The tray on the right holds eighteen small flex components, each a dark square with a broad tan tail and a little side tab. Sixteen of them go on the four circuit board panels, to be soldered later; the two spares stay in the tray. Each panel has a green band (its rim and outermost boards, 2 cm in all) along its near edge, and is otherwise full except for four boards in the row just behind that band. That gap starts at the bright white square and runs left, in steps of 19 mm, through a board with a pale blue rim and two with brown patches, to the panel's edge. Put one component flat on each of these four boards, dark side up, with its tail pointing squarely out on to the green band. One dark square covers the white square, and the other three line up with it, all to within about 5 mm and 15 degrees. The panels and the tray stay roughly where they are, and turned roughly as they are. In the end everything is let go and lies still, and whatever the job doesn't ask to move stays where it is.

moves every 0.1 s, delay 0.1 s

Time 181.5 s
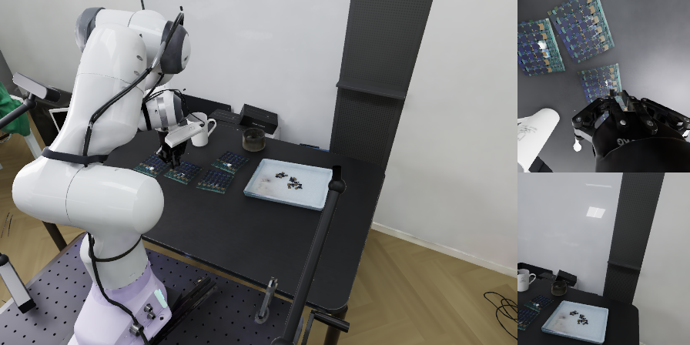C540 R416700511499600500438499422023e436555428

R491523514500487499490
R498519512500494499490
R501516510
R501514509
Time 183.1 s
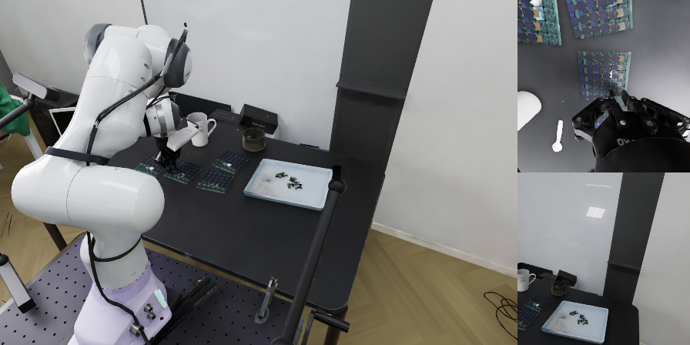C540 R412708515500600499452499412023e435564432

R501498499
R501498498
R501498498
R501498498
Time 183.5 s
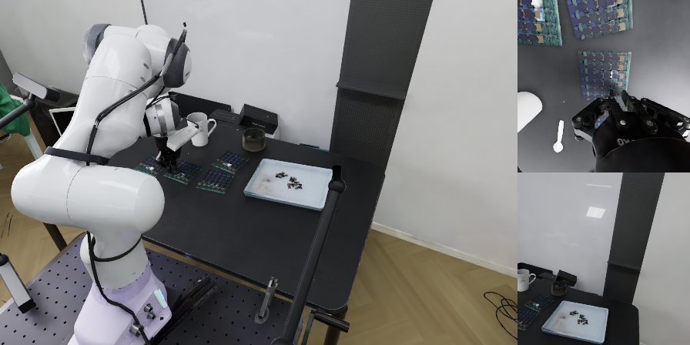C540 R412708516500600499451500413023e435564432

R500498498
R500498498
R500498498
R500501498e501499500
R501506499e501503501
R501508499e500505502
R500508499e500505502
R499508499
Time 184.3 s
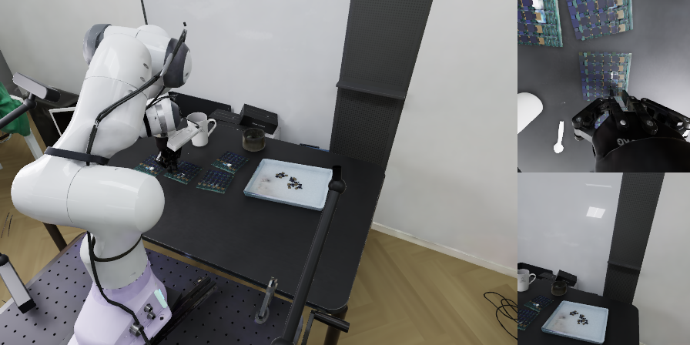C540 R413708515501600499451500413023e435564432

R498507500
R498506500
R498506500
R498506501
R498505501
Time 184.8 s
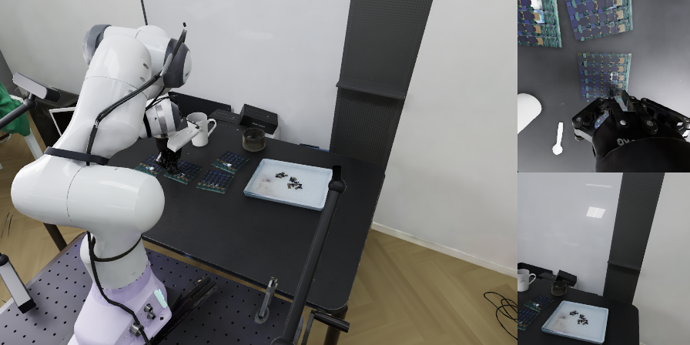C540 R413709515501600499451500413023e435565432

R499504502
R499502503
R499501504
R499500504
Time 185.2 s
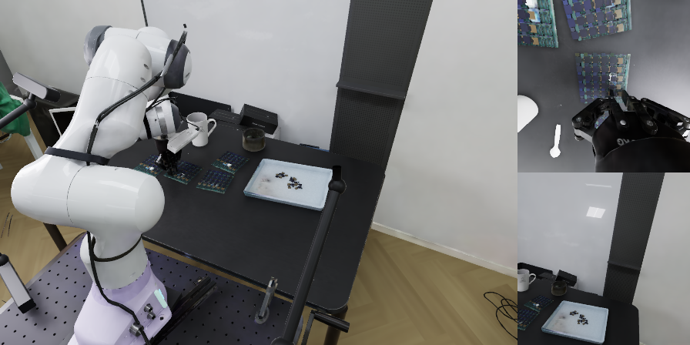C540 R413710514501600498451499413023e435565433

R499500504
R499500503
hold
hold
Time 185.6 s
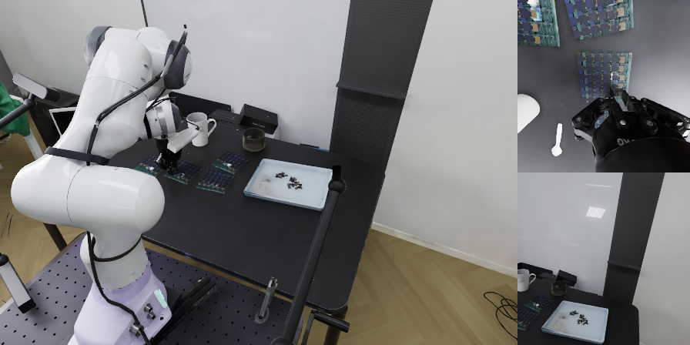C540 R413710515501600499451500413023e435565433

hold
hold
hold
R500500499500500501514
R500500499500500501511
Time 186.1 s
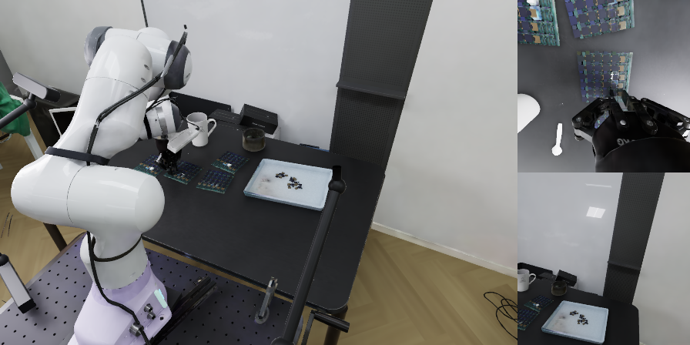C540 R412710515500600500451500413023e435566433

R500500499500500501511
R500500499500500500505
hold
hold
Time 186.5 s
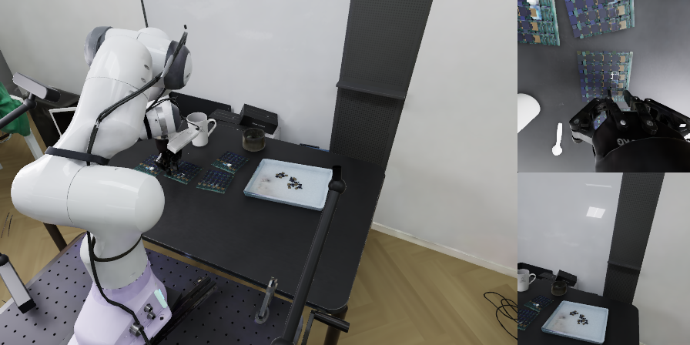C540 R412710516500600500451500413035e435565433

R500497499
R500494499
R501487499
R501480499
R508473497500505500486
R515469494499510500486
R534471488498524501488
R550474481498536501500
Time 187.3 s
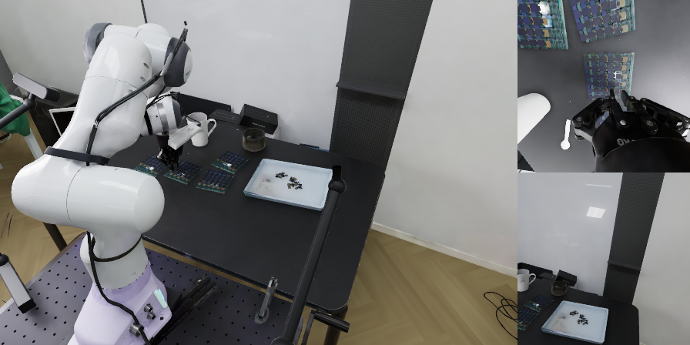C540 R415706518500600502446502416021e436563431

R569481476497549501500
R581486474498558500500
R585489474499563500500
R585490475499565500500
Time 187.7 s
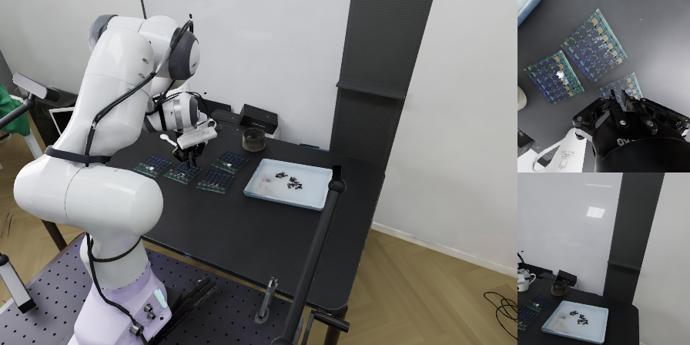C540 R436702514500600500413500451020e442558428

R583490475499566501500
R582490477500567501500
R582491478500567501500
R581491479500567501500
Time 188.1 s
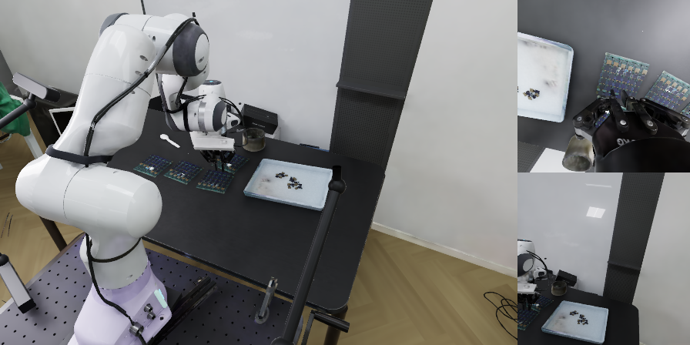C540 R464702508501600500401501516020e447556425

R580492480500567501500
R580492484500567501500
R580495486500567501500
R580499487500567502500
